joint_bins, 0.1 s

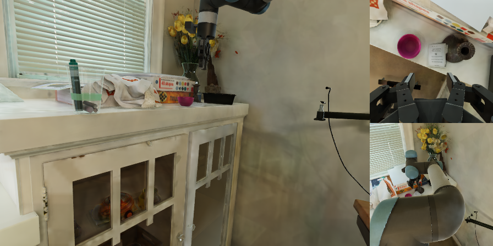R joints -216 -51 67 -108 -90 -45, 692 -331 553, 4 -2 -100, 16 -99 3, 52. Camera 389 492 466, 40 -90 -17, -91 -42 6

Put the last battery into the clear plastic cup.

122 134 120 130 129 120 155
